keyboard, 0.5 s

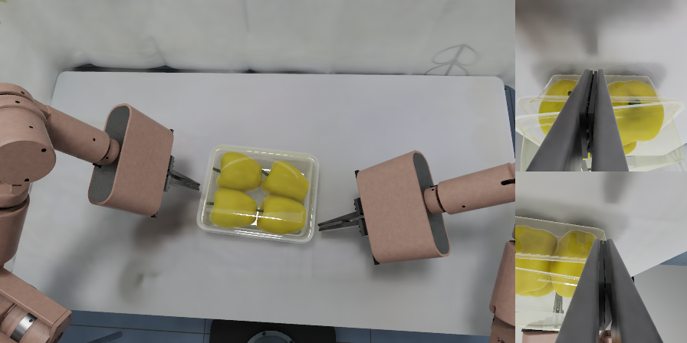R 84 651 83, -70 71 -9, 13 0 -99, 0. L -162 648 158, 42 90 -6, 12 0 99, 0. Camera 711, -6 96 27, 100 6 0

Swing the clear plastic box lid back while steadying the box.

R> a12 f2 w1 L> f4 s2
